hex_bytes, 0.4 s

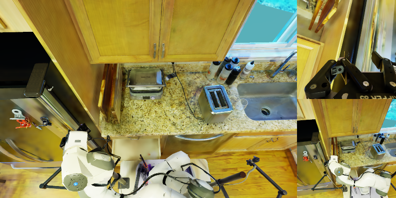R -346 807 312, -36 57 74, -82 20 -54, 50. Camera 1414, 0 86 51, 100 0 0

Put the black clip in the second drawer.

5F9C0370599861EB0F672
